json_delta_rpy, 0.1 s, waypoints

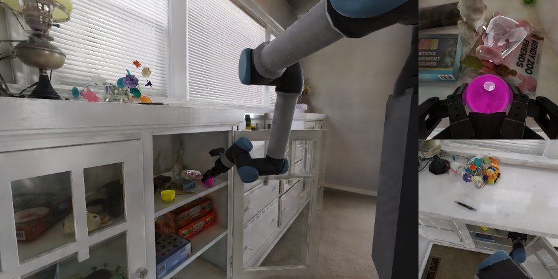R 685 -381 36, 72 -12 -69, -17 -98 0, 55. Camera 188 500 352, 48 -87 -11, -87 -49 0

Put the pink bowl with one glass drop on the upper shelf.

{"arm": {"position": {"x": 3.1, "y": 2.2, "z": -0.5}, "rotation": {"roll": -0.2, "pitch": -0.2, "yaw": 0.0}, "grip": 0.17}}
